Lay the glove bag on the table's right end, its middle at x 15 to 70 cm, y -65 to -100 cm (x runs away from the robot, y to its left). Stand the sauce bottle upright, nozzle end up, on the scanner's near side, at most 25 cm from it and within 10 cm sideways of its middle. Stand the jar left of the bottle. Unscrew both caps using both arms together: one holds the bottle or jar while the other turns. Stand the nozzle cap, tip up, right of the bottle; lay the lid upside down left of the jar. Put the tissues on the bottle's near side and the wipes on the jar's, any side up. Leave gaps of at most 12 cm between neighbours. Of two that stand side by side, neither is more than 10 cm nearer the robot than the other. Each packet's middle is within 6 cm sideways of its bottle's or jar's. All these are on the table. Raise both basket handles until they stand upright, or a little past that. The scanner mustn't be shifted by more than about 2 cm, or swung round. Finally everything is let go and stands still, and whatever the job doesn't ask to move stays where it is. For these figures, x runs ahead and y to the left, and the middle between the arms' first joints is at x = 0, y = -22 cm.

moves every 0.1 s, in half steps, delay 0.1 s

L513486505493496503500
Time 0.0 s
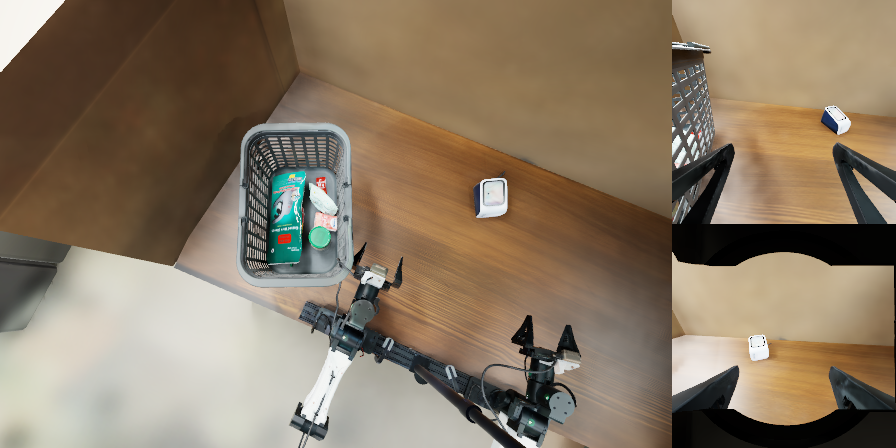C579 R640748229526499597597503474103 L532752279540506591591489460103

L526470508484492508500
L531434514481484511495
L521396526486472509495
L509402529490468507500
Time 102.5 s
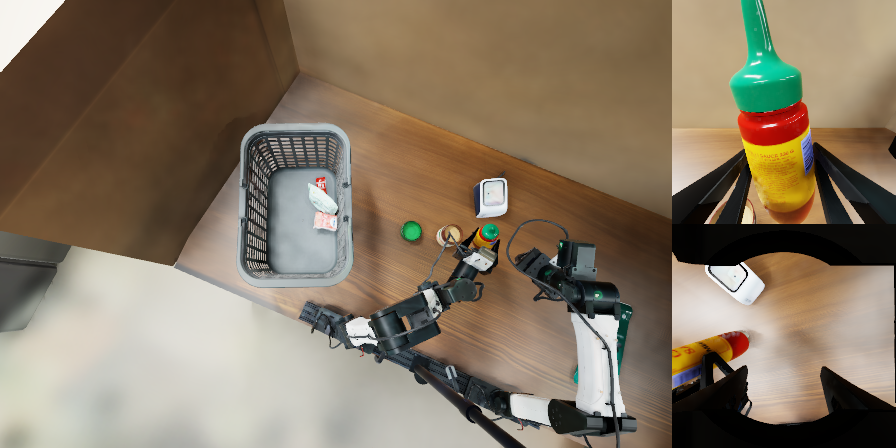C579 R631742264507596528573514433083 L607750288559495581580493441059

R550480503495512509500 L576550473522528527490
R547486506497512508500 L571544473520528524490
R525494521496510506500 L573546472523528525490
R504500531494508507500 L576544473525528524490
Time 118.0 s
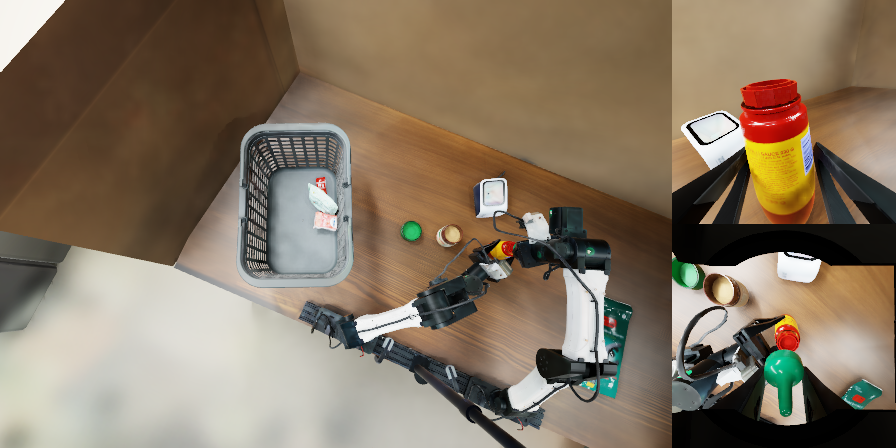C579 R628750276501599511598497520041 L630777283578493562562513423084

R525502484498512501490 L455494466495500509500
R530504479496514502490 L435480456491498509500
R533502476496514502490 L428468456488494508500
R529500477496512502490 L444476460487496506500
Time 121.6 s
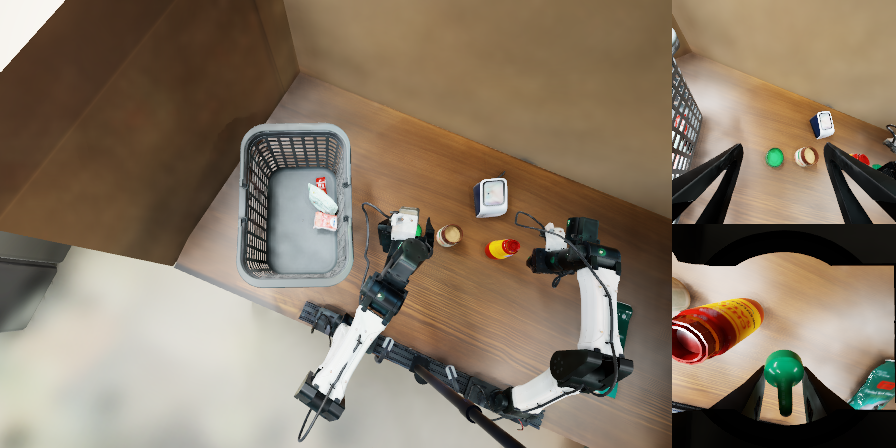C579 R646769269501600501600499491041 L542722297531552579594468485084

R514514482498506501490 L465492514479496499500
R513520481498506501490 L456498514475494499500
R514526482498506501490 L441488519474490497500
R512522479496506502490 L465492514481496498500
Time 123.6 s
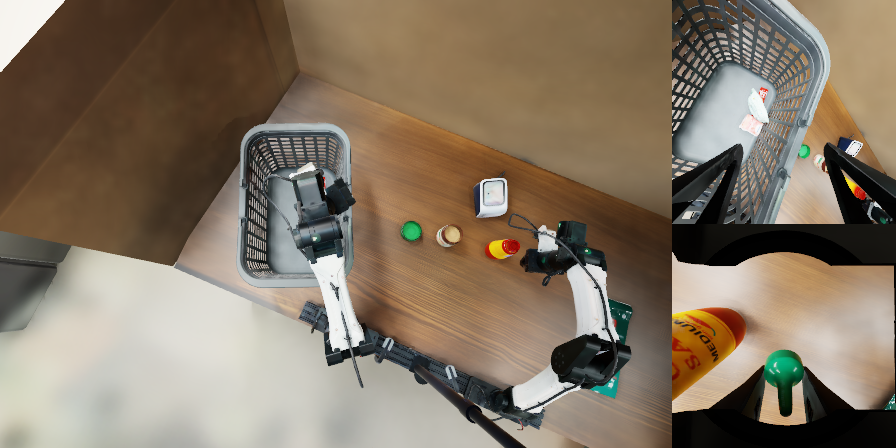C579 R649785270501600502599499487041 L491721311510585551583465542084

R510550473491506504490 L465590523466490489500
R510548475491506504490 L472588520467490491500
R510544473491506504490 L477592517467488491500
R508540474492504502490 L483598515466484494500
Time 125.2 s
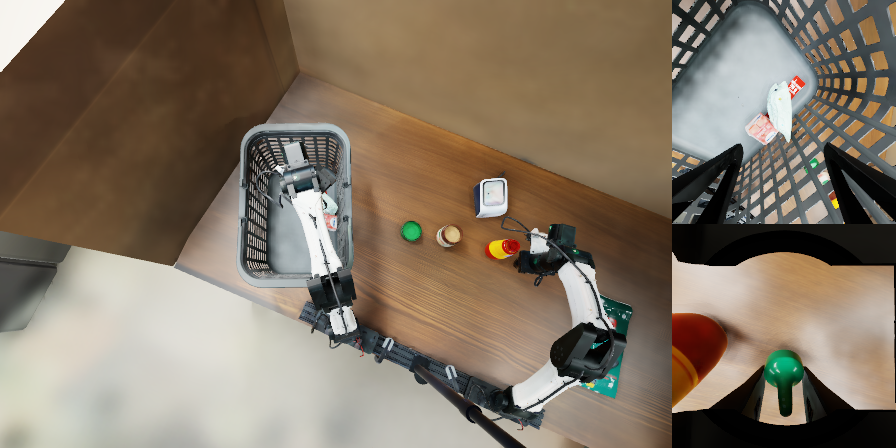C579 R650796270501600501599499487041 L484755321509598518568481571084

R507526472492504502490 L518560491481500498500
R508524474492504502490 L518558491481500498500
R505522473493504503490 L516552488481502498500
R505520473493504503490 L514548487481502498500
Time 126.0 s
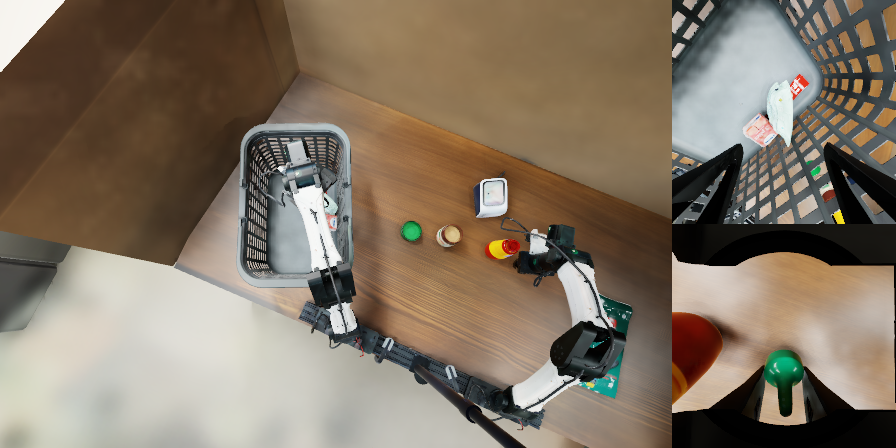C579 R651798269500600499599500486041 L485760321509599513567484572084

R500510487 L506524490490502498500
R500504496 L503510492
L502502495
hold
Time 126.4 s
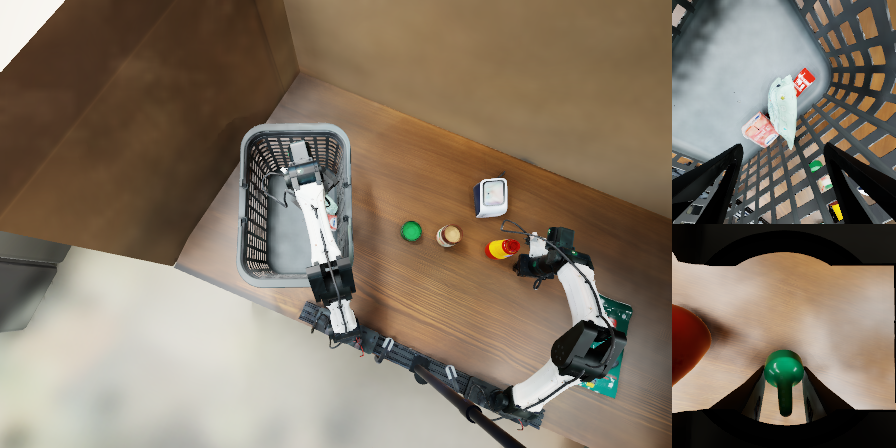C579 R651799267500600497599500485041 L486763321510599510568486572084

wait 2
R500500500500500500522 L494504505502500508500
R500500500500500500522 L487508510504500518500
R500500500500500500519 L478514515505500529500
L470514521508498536500
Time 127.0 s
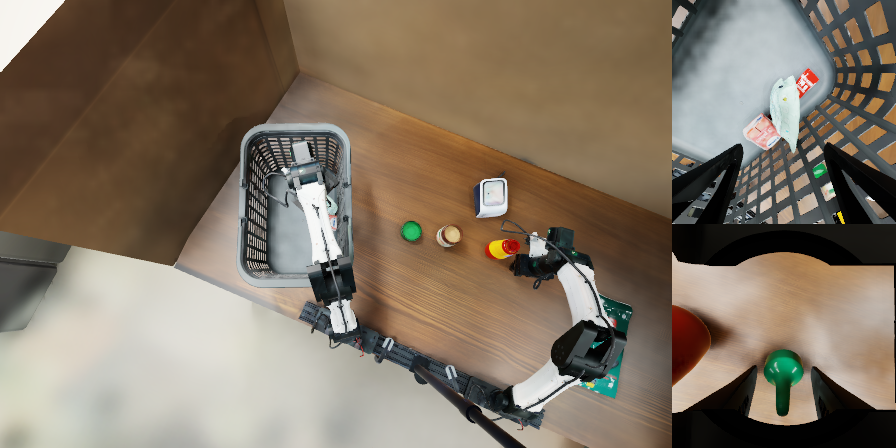C579 R651799267500600498599500485062 L485765321504599509569491571084

L467516518507498534500
L468518513508496531500
L475524507506496522500
L484528503504496514500
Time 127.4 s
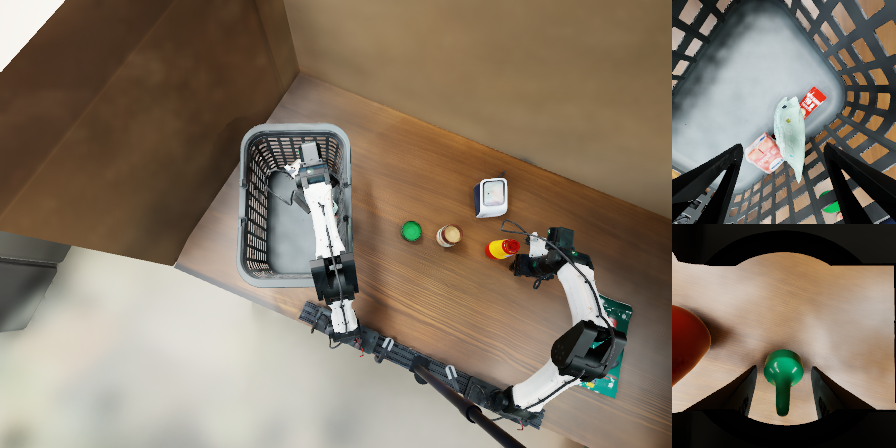C579 R651799267500600498599500485062 L482772324489599511570500571084

L488530503506496508500
L491536504507498506500
L495538503504498503500
L495538504
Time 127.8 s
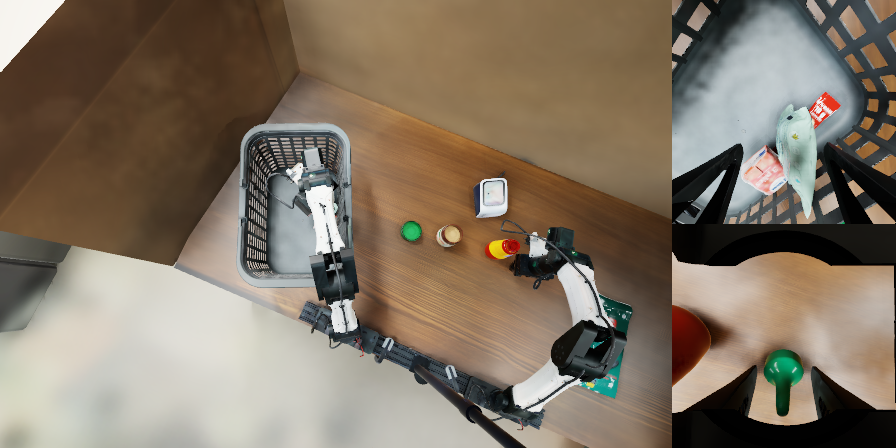C579 R651799267500600498599500485062 L481780323487598512570501571084

L494524507
L495514503
L495506504
L494502507
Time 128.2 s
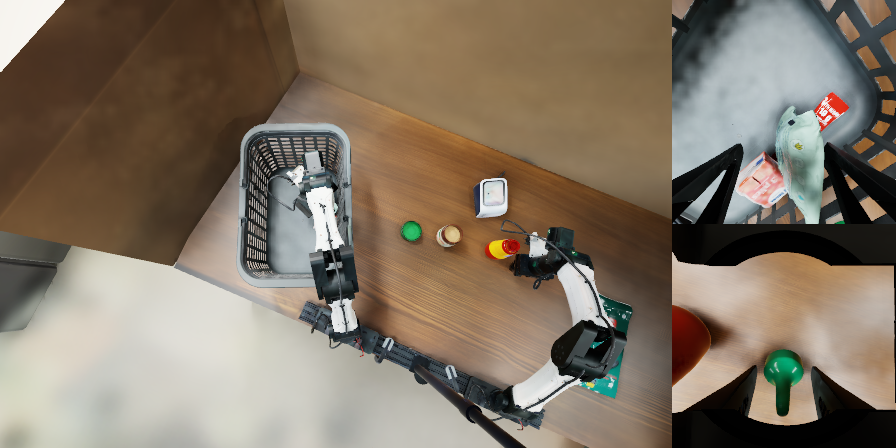C579 R651799267500600498599500485062 L481783323487598512570501571084

L494502507504498503460
L494502507504498503460
L496502502503498501460
L496500502503498501460
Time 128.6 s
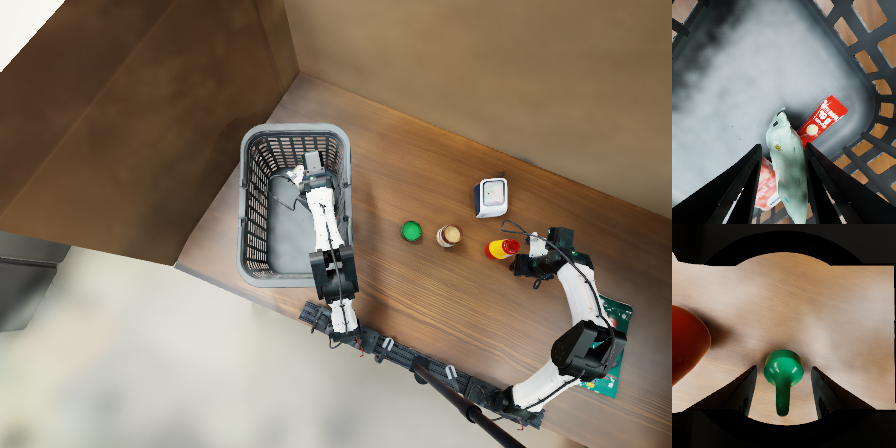C579 R651799267500600498599500485062 L481783324486598513570501572034

L498498501500500500467
L500498500500500500476
L500498500502500499478
L500498500502500499478
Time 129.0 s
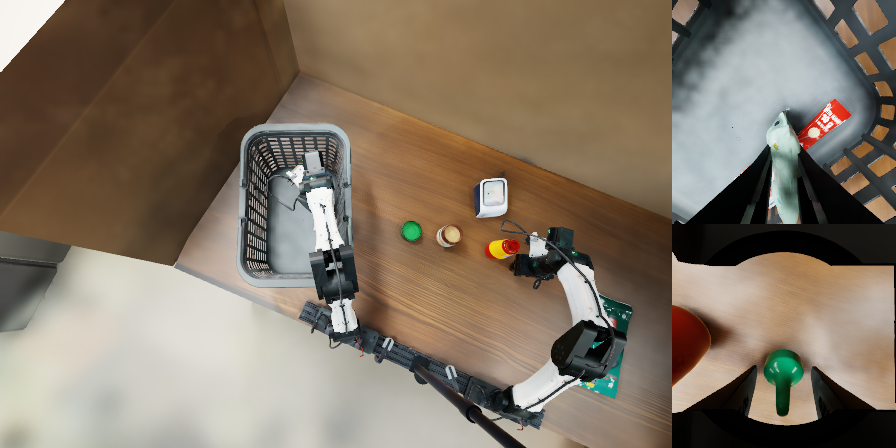C579 R651799267500600498599500485062 L480783324485598513570501572023

L500500500500500500478
L500468500
L496438502
L496438506
L492418519512502501490
L491400518512504501490
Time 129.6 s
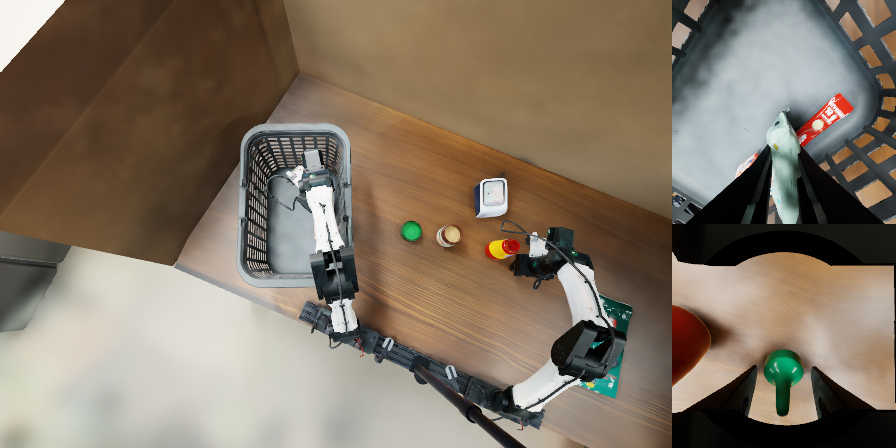C579 R651799267500600498599500485062 L481779322486599509570503572023

L491396518514506502490
L490386516520516504490
L490380502520524504490
L488374499520528506490
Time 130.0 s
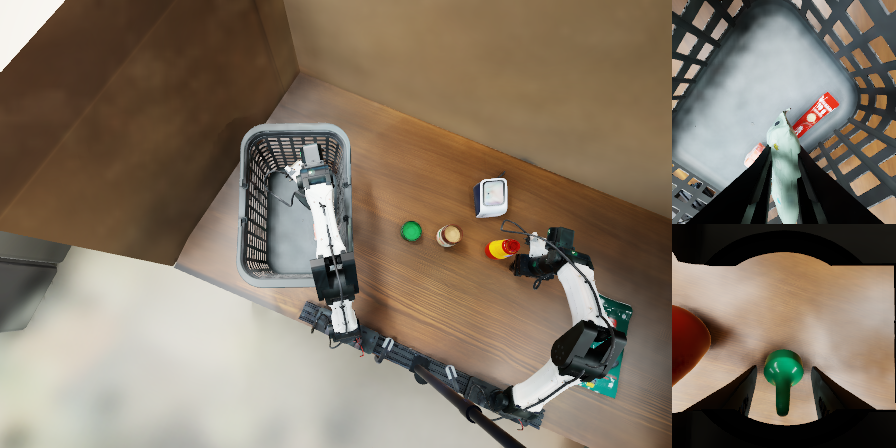C579 R651799267500600498599500485062 L481769322486599510573504568023

L490366498524534509490
L495368494522540509490
L497382493519538508490
L502382490520540510490
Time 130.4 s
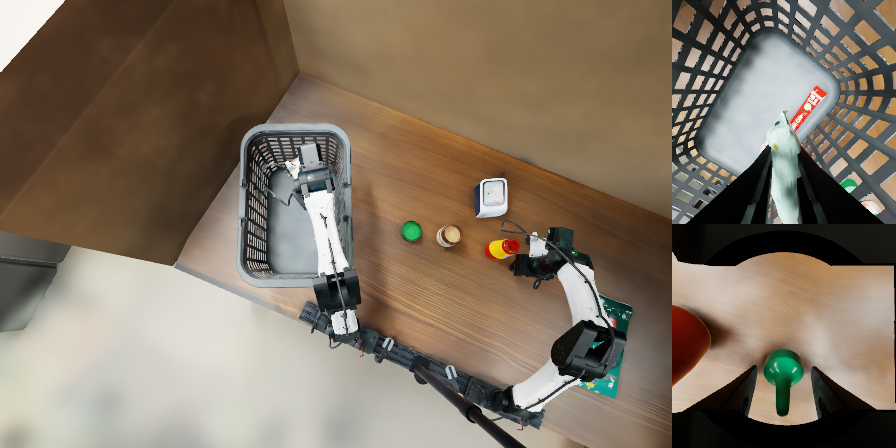C579 R651799267500600498599500485062 L480755320485597517583503556023

L507380486521540512490
L507388488520538510490
L516382486521540512490
L522388485519540513490
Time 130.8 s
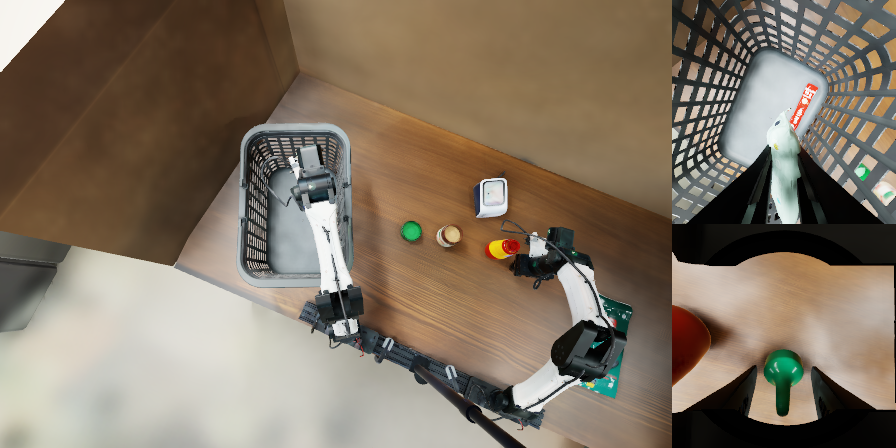C579 R651799267500600498599500485062 L481743317484596524591504542023

L524394484519538513490
L520414491518528509490
L520424491517526508490
L520432491515522508490
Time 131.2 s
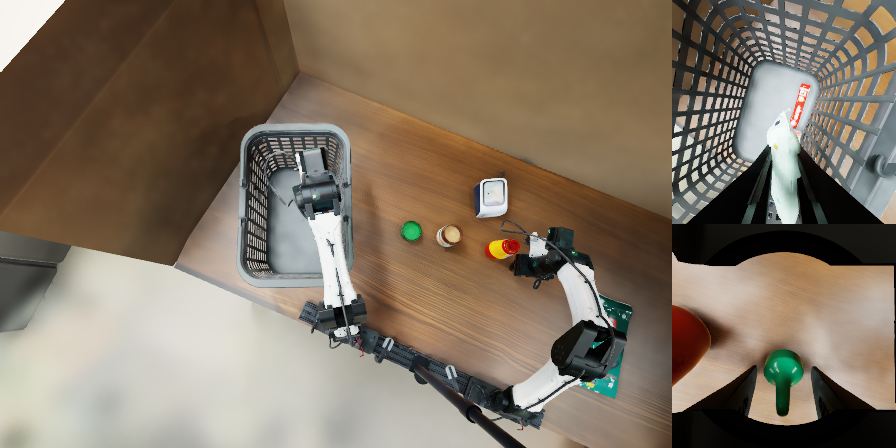C579 R651799267500600498599500485062 L483734315484594530595507530022

L524430489515522508490
L522428490517520508490
L517432490516518506490
L515436490515516504490
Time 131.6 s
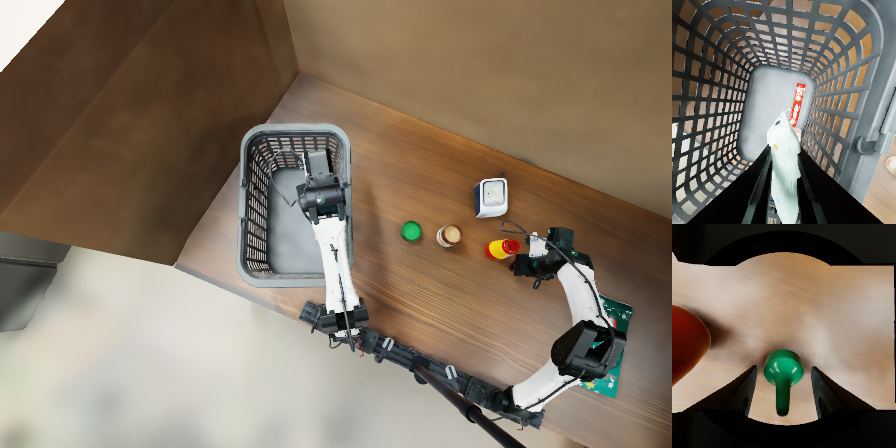C579 R651799267500600498599500485062 L485730314484593533597509522022

L517440490515516504490
L517440490515516504490
L517440490515514504490
L515444490515512504490
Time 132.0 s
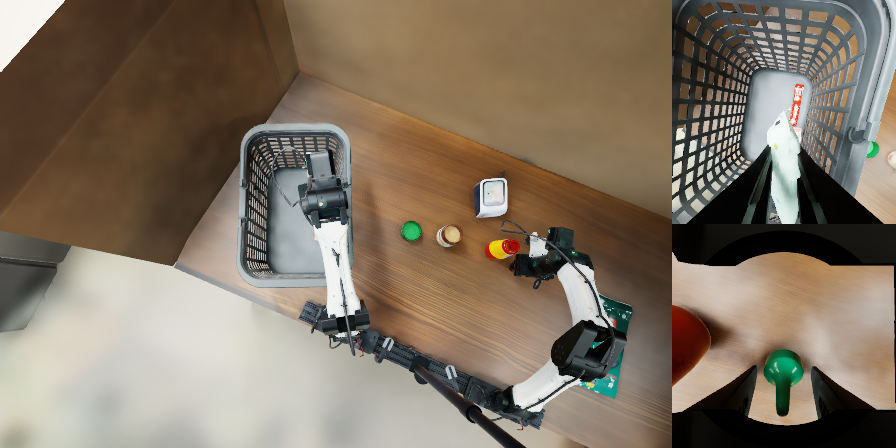C579 R651799267500600498599500485062 L486728314484592535598510518022

L512450492512510503490
L509454491512508503490
L507456492512506501490
L508458494512506501490
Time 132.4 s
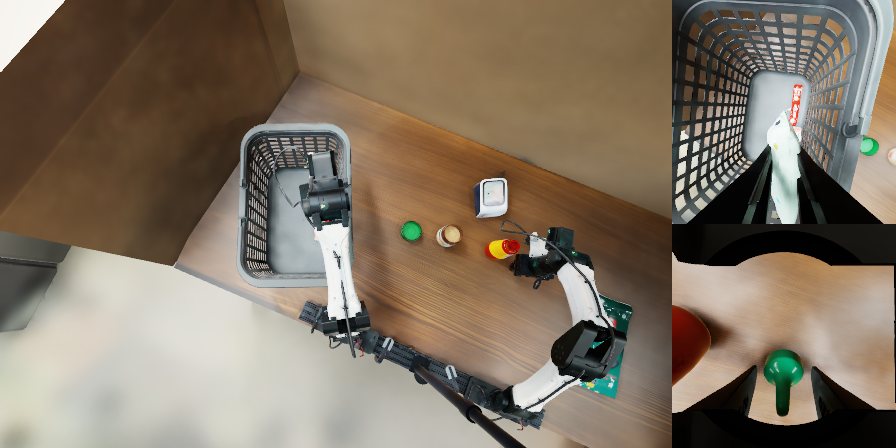C579 R651799267500600498599500485062 L487727314484592535598510516022

L508458494512506501490
L508464494512506501490
L506478495507504501490
L504490498
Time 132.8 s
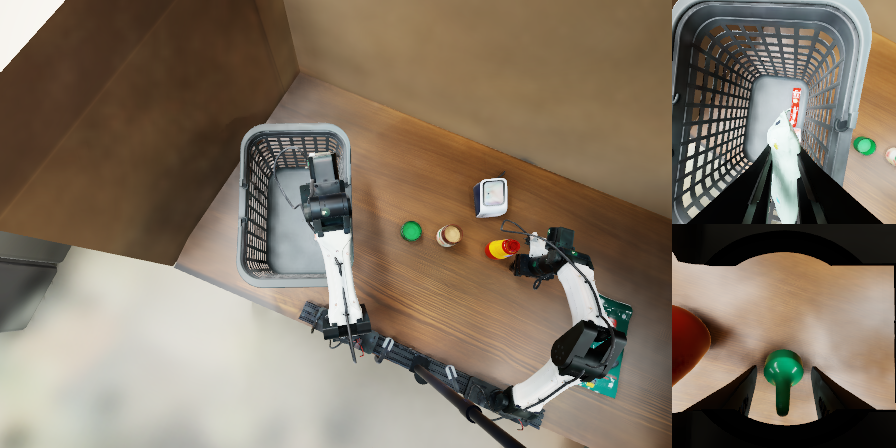C579 R651799267500600498599500485062 L487722312484590541598511515022

hold
L501504502
L499506503
L499506503
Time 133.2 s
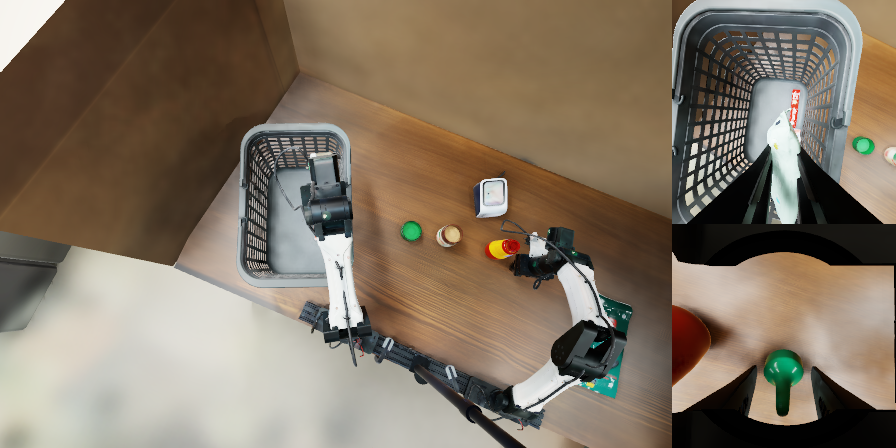C579 R651799267500600498599500485062 L488721313485590541598510514022

L499506503
L499506503
L499506503
L499506503
L499506503
L499506503
L499506503
L499504503
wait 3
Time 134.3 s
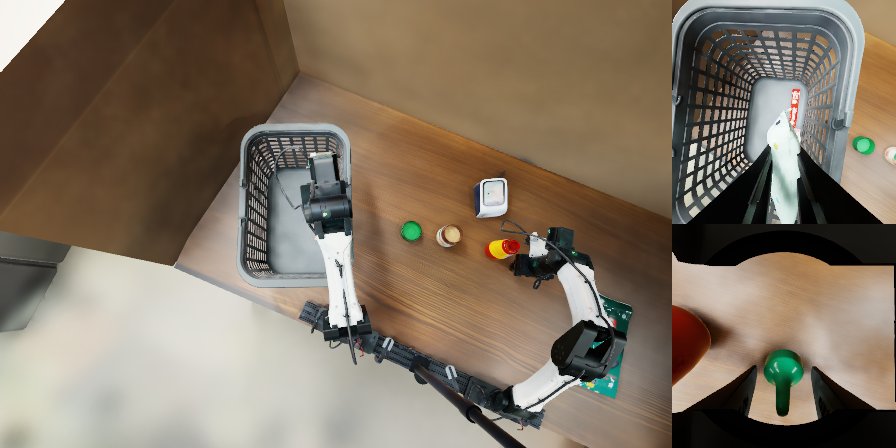C579 R651799267500600498599500485062 L488722313485590541598510514022

hold
L518476491504512505490
L536454483508524507490
L538446482511528508490
L544436477514532511490
L552428469517536512490
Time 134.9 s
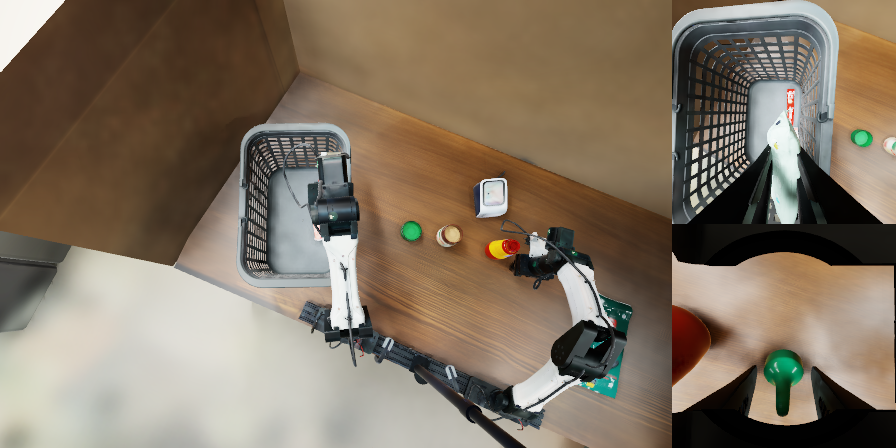C579 R651799267500600498599500485062 L493717312487589543599513502022

L546434471517532512490
L550436470519534511490
L557442466516536510490
L550452470513532509490
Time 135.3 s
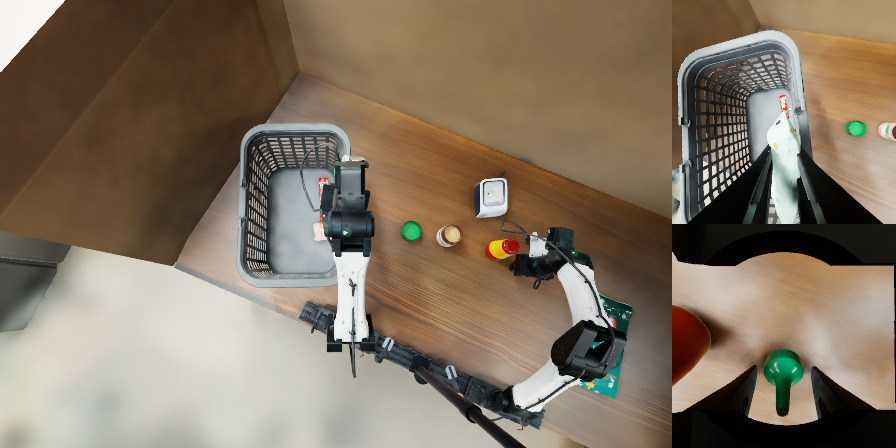C579 R651799267500600498599500485062 L504710309492586551597518484022

L553456468512532507490
L563464464511536508490
L555468467510532506490
L556478465507532506490
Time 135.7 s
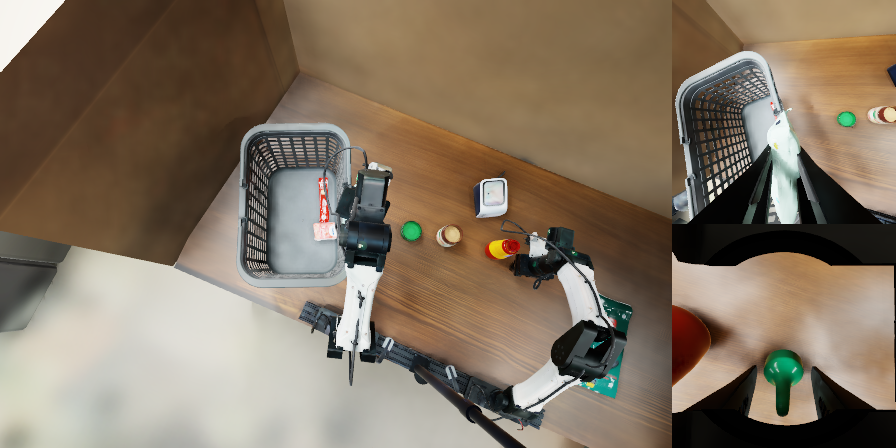C579 R651799267500600498599500485062 L514706305500584555592522467022

L562488462504534505490
L560496463503532505490
L558514459498532505490
L561530460494532505490
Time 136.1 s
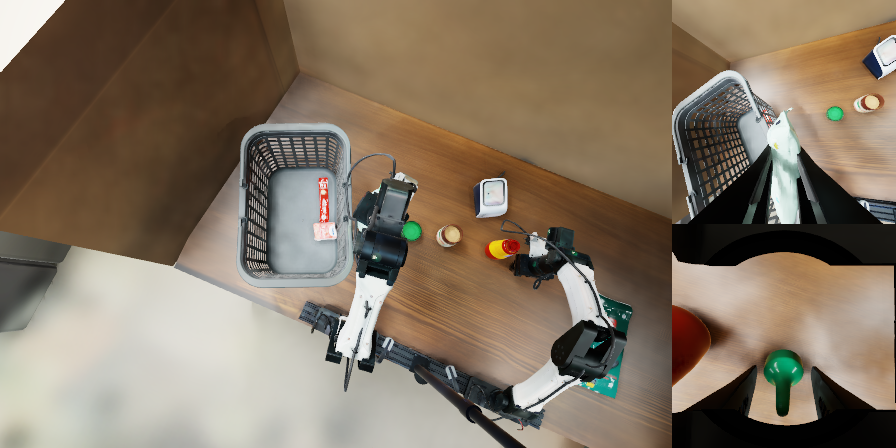C579 R651799267500600498599500485062 L525705301507583555584525451022

L559532466494532505490
L557538466493530503490
L556544465491530504490
L557548462491530504490
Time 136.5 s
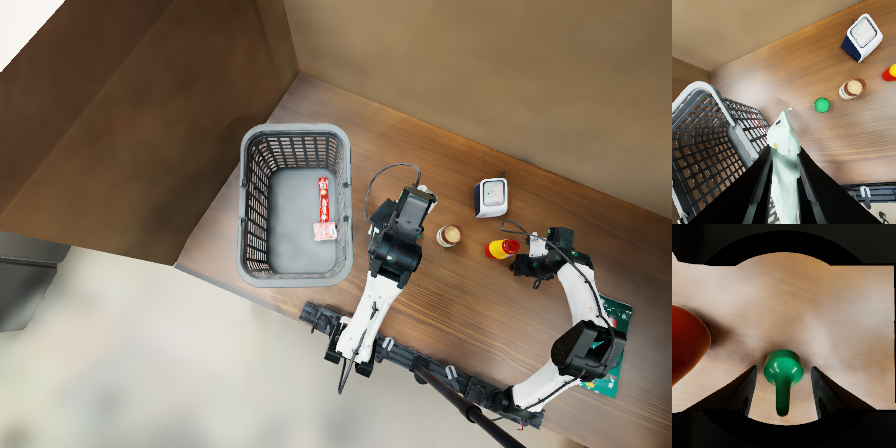C579 R651799267500600498599500485062 L535712296513587548573524436022

L555552463491530504490
L553554462489530505490
L552556460489530505490
L535538470492522502490
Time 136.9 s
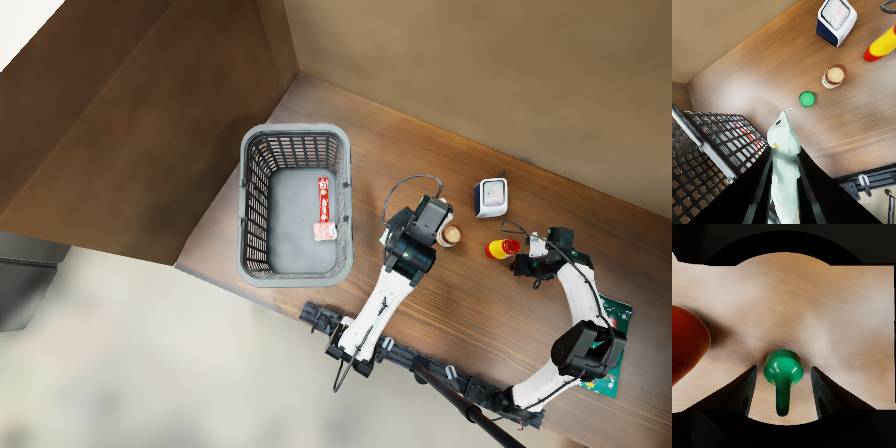C579 R651799267500600498599500485062 L546721291517591539561521423022

R500484500 L532542469492522502490
R500468500 L536550468492524502490
R501452502 L546564461489528505490
R502456504 L531548468493522503490
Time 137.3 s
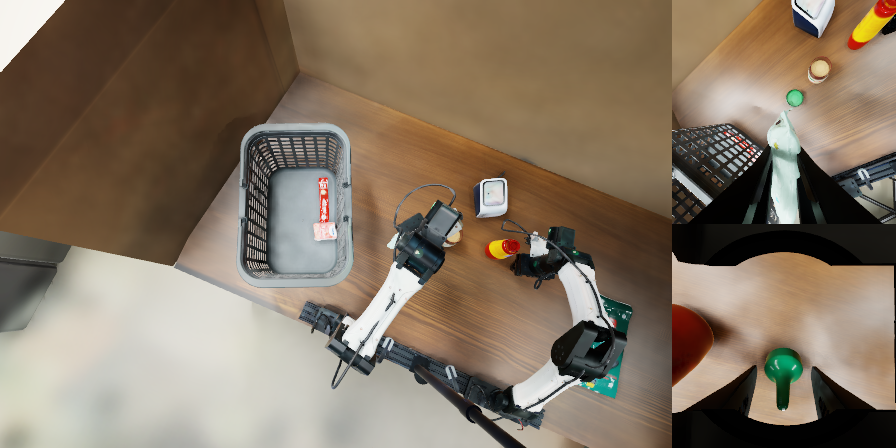C579 R651797267499600496599500485062 L552730287519593531550518415022

R503440505 L532548469492522502490
R504420503506500499500 L535556470492524502490
R505402506510500498500 L542568462488530503490
R507412510514500496500 L531554468491524504490
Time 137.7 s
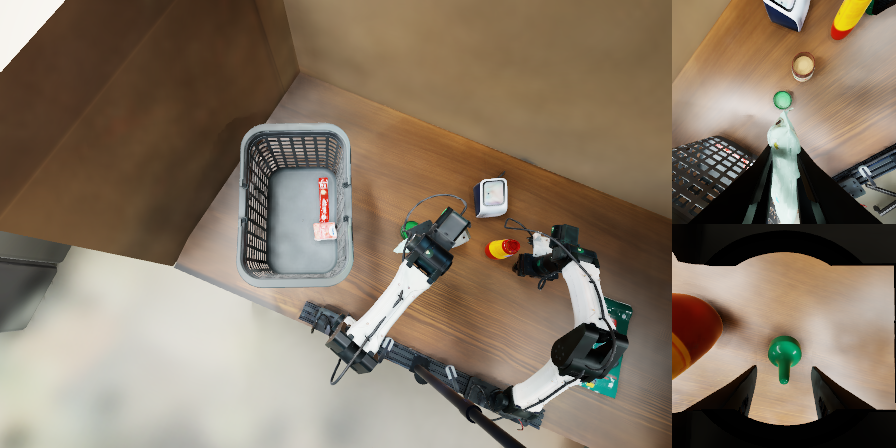C579 R651791266498600493599501484062 L559738283521594525539516409022

R514418498519506493500 L532558469491524504490
R518424476521510492500 L537568471489526505490
R520422457519514493500 L542584467486530507490
R513442463515512495500 L529568473487524506490
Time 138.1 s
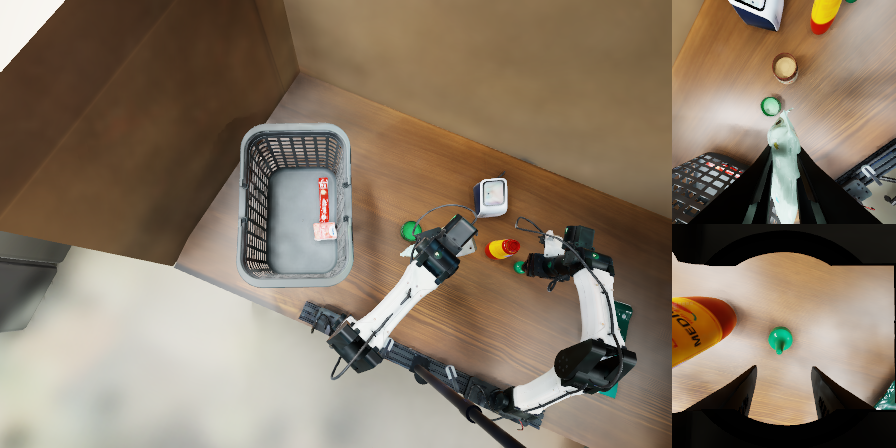C579 R653779264501600502598499481062 L566746279522596519526513404022

R514454460515514495500 L528566471488526503490
R514462451516516497500 L534568469490528502490
R518456440518520496500 L542580462486532504490
R513460456515516495500 L528566467487524506490
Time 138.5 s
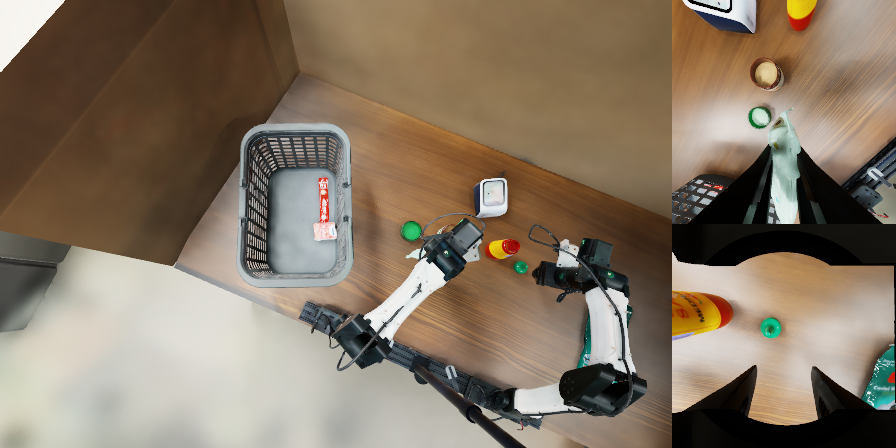C579 R657773258505599511597498474062 L572755276523597512513510401022

R509460458517516494500 L527566467487524506490
R511466453518516496500 L531568468488528503490
R516460440518520496500 L537584461486532507490
R512464455516516497500 L521568466487524506490
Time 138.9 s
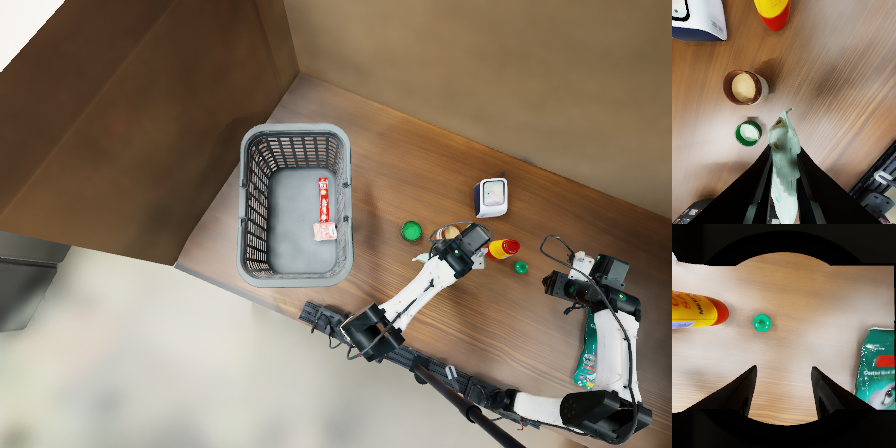C579 R661766252510598520594497466062 L579765273522597505500505400022

R507466459516514497500 L514570469489520505490
R505474460514514498500 L511570477492516502490
R505476455514514498500 L508578474491514504490
R506474462514512498500 L502574472490514507490
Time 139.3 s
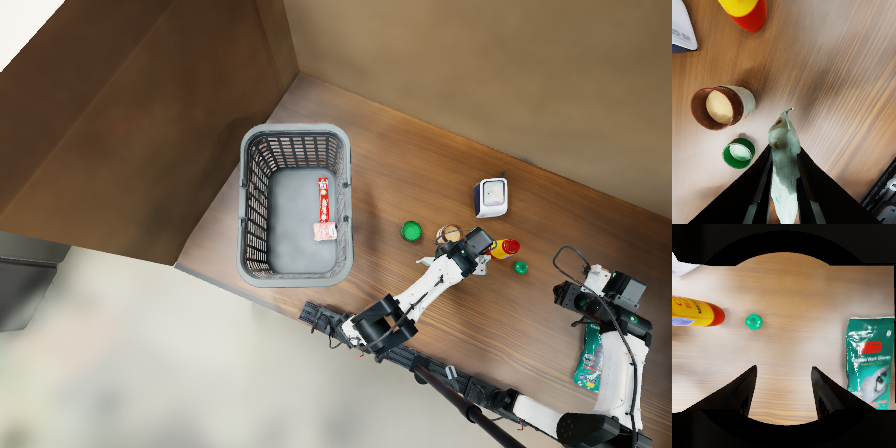C579 R663761247515595527591497459062 L582775270521598501491503400022

R502482471512510501500 L498554477491510504490
R500490476510508502500 L496544482493506503490
R496494478507506501500 L493540486494504501490
R494494478507506501500 L493542486495504503490
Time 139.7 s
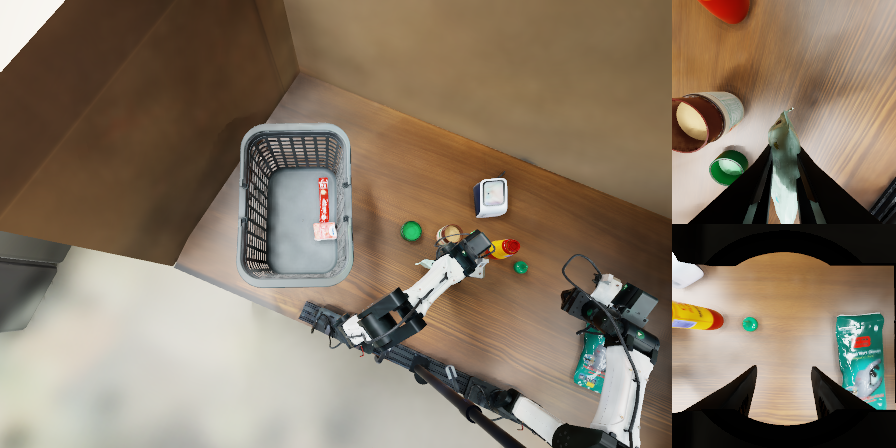C579 R665758243517594531590498456062 L584781270521598499488501401022

R495492480507506501500 L490540483495504503490
R496494482507506501500 L488538484495502503490
R496496482507506501500 L489534485495502503490
R493496481507506501500 L490534485495502503490
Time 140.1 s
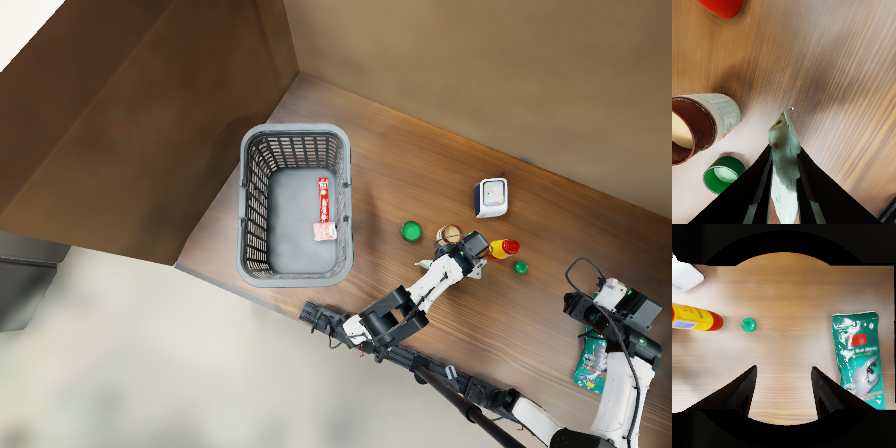C579 R666756242519592533589498454062 L584784269521598499488501401022

R493496481505506502500 L490534485495502503490
R493498486505504502500 L489528485493502503490
R492502488 L489522485493502503490
R490504489 L491518486495502503490
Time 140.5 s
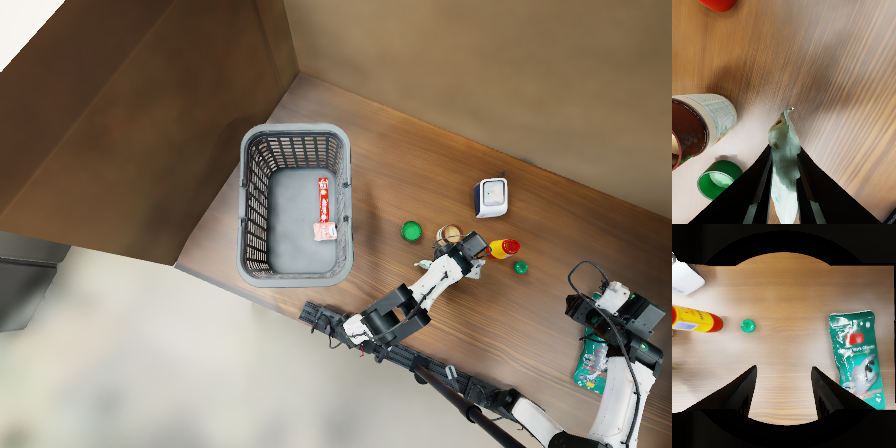C579 R666755241520592534588499453062 L584786269520598498487501401022

R491504491 L491516486
R491504491 L490516487
R491504491 L492512488
R492502493 L497508493
